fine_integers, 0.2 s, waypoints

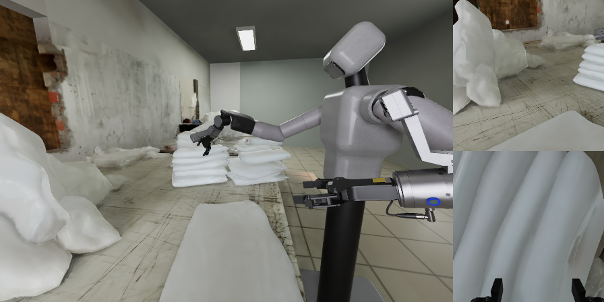R 705 -275 209, 59 -42 -69, 57 -39 72, 70. L 256 420 270, 88 -39 -28, -41 -91 0, 70. Camera 350 794 426, 18 -96 -20, -98 -18 0
70462,-27533,20923,21124,11054,4617,6950,25595,42026,26984,22735,-4861,17130,7040

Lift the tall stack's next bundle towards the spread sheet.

69672,-29013,22061,22035,10211,3959,7000,25595,42027,26984,22735,-4861,17130,7040
